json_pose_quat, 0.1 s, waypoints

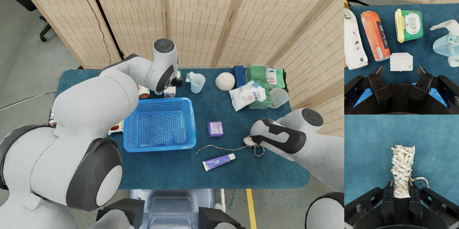R 461 -425 46, -1 -1 -100, -97 -22 1, 30. L 680 70 120, 11 -1 -99, 7 -100 2, 74. Camera 244 1 858, 36 5 -93, 10 -99 -1
{"right": {"position": [0.461, -0.425, 0.046], "rotation": [0.005, 0.783, -0.623, -0.001], "gripper": 0.030}, "left": {"position": [0.680, 0.070, 0.120], "rotation": [0.007, 0.998, 0.034, 0.053], "gripper": 0.074}}

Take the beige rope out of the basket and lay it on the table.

{"right": {"position": [0.464, -0.425, 0.039], "rotation": [-0.001, 0.784, -0.621, 0.003], "gripper": 0.000}, "left": {"position": [0.682, 0.069, 0.110], "rotation": [0.004, 0.998, 0.026, 0.055]}}
